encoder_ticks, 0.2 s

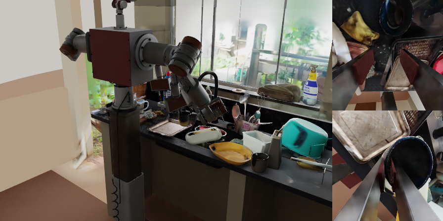R joints 134 -86 -139 -100 23 107 -5, 396 -93 152, 36 8 -93, 82 -50 28, 7. L joints -134 -86 139 -66 -39 86 -57, 619 218 144, 5 -17 -98, 26 -95 18, 42. Torso joints 393. Base. Camera -1128 -1172 867, 74 58 -34, 62 -79 0
3568,1065,470,915,2309,3268,1986,7,528,1066,3634,1298,1602,3024,1398,42,393,0,0,2048

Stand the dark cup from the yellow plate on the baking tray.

3547,992,409,994,2263,3178,1911,0,528,1066,3634,1298,1602,3024,1398,42,393,0,0,2048
